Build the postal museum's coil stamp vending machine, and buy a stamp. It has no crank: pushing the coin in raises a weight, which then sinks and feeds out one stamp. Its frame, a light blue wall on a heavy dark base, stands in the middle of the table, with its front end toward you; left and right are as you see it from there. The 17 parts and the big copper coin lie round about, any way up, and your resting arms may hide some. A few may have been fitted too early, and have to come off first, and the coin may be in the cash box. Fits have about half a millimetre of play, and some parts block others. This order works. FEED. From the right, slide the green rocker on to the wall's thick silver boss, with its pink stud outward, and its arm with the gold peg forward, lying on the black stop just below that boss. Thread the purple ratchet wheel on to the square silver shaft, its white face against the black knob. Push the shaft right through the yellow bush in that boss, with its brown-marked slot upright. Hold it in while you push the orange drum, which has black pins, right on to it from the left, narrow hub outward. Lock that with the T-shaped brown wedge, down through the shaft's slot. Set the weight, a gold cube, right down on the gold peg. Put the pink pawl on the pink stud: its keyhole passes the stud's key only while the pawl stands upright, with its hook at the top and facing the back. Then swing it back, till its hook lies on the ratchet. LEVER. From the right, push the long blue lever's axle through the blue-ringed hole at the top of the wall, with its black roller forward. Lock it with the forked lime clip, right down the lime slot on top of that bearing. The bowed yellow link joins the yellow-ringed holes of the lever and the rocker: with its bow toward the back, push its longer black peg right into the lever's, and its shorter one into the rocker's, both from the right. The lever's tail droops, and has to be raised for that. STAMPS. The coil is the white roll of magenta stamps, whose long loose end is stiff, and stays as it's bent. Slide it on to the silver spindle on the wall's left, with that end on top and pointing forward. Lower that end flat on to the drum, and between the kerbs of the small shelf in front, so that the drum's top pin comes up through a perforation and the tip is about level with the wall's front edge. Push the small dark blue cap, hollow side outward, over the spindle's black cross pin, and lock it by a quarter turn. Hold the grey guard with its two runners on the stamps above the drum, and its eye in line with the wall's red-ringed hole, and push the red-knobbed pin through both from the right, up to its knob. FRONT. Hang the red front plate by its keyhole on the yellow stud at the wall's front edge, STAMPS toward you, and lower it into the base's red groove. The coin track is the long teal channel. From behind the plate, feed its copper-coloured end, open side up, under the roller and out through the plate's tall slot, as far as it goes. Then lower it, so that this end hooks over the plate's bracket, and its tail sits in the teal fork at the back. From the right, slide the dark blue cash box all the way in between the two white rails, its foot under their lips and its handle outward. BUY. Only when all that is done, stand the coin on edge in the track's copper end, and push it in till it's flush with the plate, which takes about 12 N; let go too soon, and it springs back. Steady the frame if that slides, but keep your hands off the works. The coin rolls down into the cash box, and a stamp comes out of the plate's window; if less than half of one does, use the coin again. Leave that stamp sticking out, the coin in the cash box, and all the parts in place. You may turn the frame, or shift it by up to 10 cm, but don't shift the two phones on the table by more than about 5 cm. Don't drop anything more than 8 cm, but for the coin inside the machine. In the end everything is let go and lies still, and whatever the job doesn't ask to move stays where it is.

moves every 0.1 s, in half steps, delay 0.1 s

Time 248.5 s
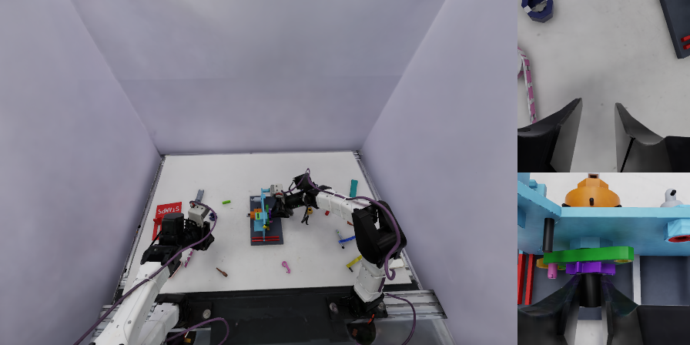C552 R512701351413549493495505600020 L453695324539570559592476468034

L518508416424406482500
L525508417427402490500
L527508421427398498500
L528510424431394511500
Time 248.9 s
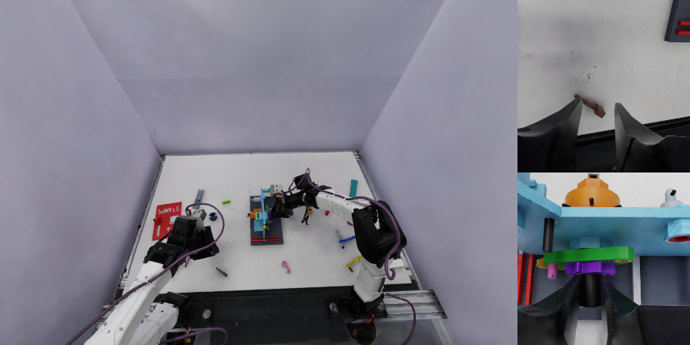C552 R512701351413549493495505600020 L459697311528586542592464513034

L526510429438390522500
L520510436456390537500
L513508441472390548500
L509506459496404552500
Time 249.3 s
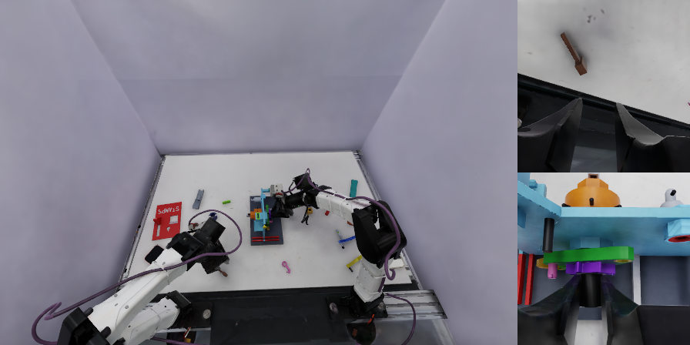C552 R512701351413549493495505600020 L468699299507598519581483557034

L506506475512418551500
L485520490518444541500
L469534501515464533500
L462526508512478524500
